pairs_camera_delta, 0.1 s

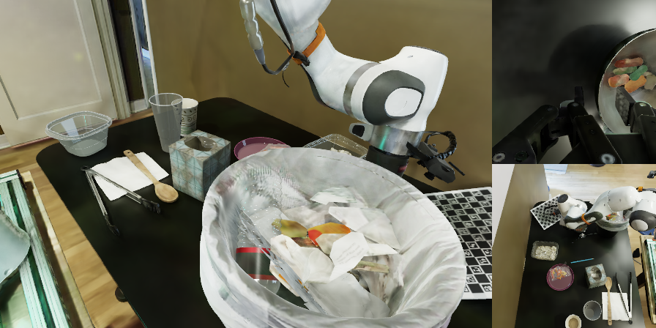R 260 121 625, -12 90 42, -33 36 -87, 34. Camera 498, 5 -83 -56

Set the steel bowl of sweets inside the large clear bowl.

position x=+5 y=+4 z=+2 rotation rx=+0.2 ry=+0.2 rz=-1.1 grip=-1
